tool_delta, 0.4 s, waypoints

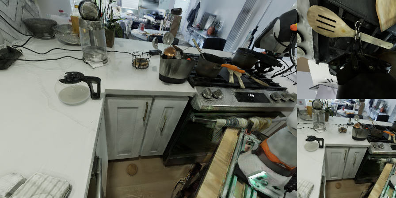R 911 328 872, 19 97 15, -46 -4 89, 3. Camera 379, 10 63 77, 99 -15 0

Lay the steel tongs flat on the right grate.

R498499501500500500497
